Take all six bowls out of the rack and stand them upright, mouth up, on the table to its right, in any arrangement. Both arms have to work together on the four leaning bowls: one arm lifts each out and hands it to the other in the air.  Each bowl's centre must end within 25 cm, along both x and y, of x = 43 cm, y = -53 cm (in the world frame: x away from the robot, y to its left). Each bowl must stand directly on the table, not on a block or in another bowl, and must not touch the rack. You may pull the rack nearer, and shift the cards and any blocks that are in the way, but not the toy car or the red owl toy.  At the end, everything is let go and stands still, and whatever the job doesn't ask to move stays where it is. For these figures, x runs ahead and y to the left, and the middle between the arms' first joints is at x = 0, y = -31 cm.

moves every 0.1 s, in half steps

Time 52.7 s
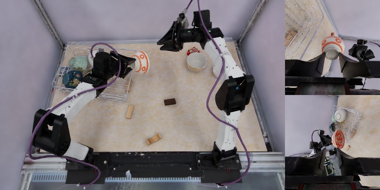C561 R512665409409534525538592512039 L481683398543541580534410528048

R470464452485482523500 L522392484538520458490
R473468453487482520500 L520396482536518463490
R475470453487482520500 L517404477534518464490
R476478457490484515500 L514406482529514471490
R478478456490484515500 L513408480529514471490
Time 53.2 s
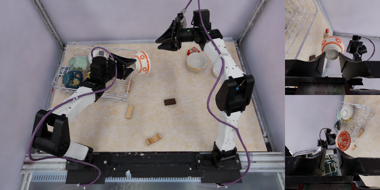C561 R510661407405525521528596509039 L483682396554530578522405521048

R478476456489484513500 L511408478530514473490
R479476454490484515500 L510414475529514471490
R479478454489484513500 L508418475528514474490
R482482457491484511500 L509414479529512476490
R483484461494486508500 L508412483528510480490
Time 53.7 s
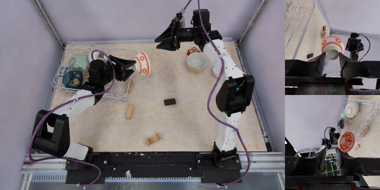C561 R509658405404521518523597507039 L483682393559524577516403519048

R486490464493488506500 L509412487526508482490
R487492466495488505500 L507414488525506485490
R487492466495488505500 L505418488524506487490
R487494466495488505500 L505420488524506487490
R488494470495490504500 L504426491524506487490
